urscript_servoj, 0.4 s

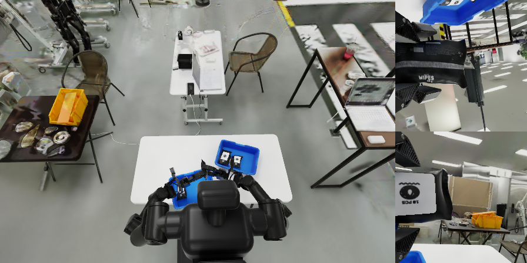R joints -12 -25 31 -78 -92 40 32, 405 38 261, 35 94 3, 10 0 -100, 89. L joints -2 31 -24 -85 87 37 -41, 372 25 258, 41 -91 8, -19 1 98, 59. Camera -133 47 1540, 55 1 -84, -3 -100 -2
servoj([-0.2146, -0.4326, 0.5391, -1.3646, -1.6051, 0.7037, 0.5592]) # right
rq_move(34) # right
servoj([-0.0282, 0.5371, -0.4161, -1.4811, 1.5260, 0.6527, -0.7146]) # left
rq_move(108) # left

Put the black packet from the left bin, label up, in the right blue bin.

servoj([-0.2236, -0.4210, 0.5429, -1.3551, -1.6018, 0.7011, 0.5552]) # right
rq_move(136) # right
servoj([-0.0284, 0.5375, -0.4166, -1.4807, 1.5268, 0.6516, -0.7149]) # left
rq_move(209) # left
